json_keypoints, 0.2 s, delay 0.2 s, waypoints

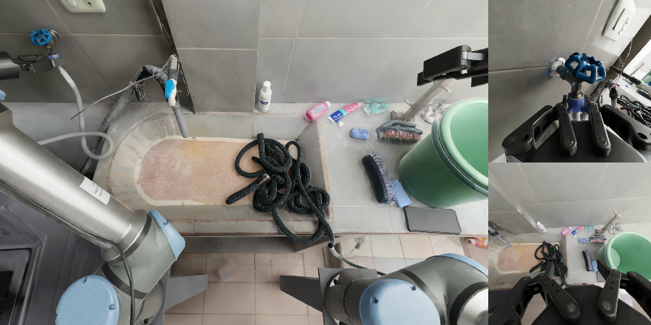R 376 -346 610, 46 0 -89, -1 -100 -1, 88. L 690 615 361, 63 -66 -41, -60 -75 29, 38. Camera 71 1 921, 42 0 -91, 1 -100 0
{"right": {"points": [321.0, -346.2, 716.5, 376.4, -292.1, 610.2, 375.5, -399.7, 609.5]}, "left": {"points": [614.7, 694.5, 410.2, 672.6, 593.5, 369.3, 706.9, 636.4, 352.4]}}

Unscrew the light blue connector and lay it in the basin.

{"left": {"points": [627.2, 707.5, 403.0, 680.7, 607.2, 363.3, 695.1, 619.5, 356.7]}}
